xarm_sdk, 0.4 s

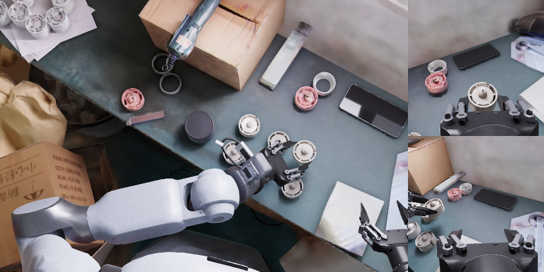R 310 -310 179, 77 24 -59, 29 -96 -1, 79. L 394 -132 124, 56 -60 -58, -71 -70 5, 52. Camera 110 34 1329, 22 5 -97, 24 -97 0
right.set_servo_cartesian([310.3, -309.9, 178.7, -178.6, -53.6, 15.9])
right.set_gripper_position(746)
left.set_servo_cartesian([394.0, -131.9, 124.0, 175.1, -54.6, -41.2])
left.set_gripper_position(491)

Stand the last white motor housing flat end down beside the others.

right.set_gripper_position(751)
left.set_servo_cartesian([396.5, -154.1, 69.7, 175.2, -54.3, -41.6])
left.set_gripper_position(102)
